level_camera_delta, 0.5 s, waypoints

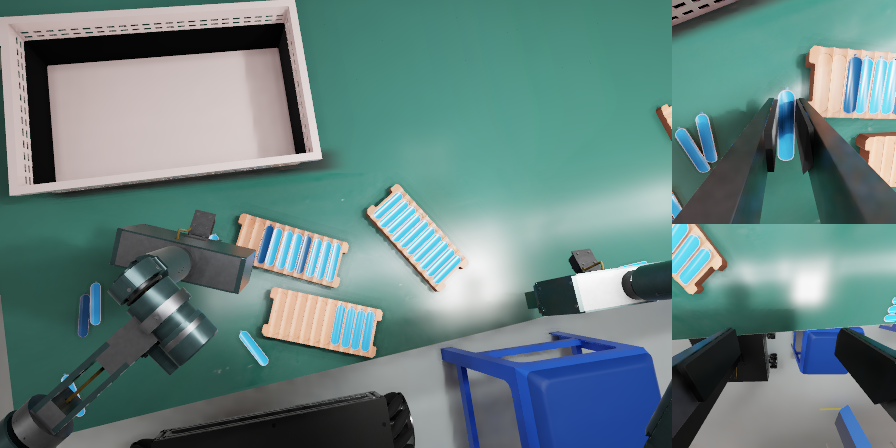R 428 681 43, 2 100 -2, 99 -2 15, 80. L -76 744 112, 12 96 26, 97 -7 -22, 13. Camera 797, 14 97 20, 99 -15 0

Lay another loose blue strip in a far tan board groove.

R500500500 L556512531500503500496
